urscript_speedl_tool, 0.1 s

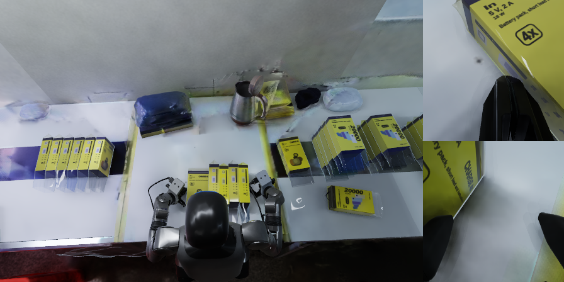R 191 1115 416, -35 66 67, 87 -3 49, 81. L -137 1128 384, 51 63 58, 78 -5 -63, 0. Camera 1145, -1 87 49, 100 2 0

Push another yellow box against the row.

speedl(in_tool([0.000, 0.000, 0.000, -0.02, -0.01, 0.00]), a=5) # right
rq_move(0) # right
speedl(in_tool([0.038, 0.014, -0.028, 0.07, -0.05, 0.00]), a=5) # left
rq_move(255) # left
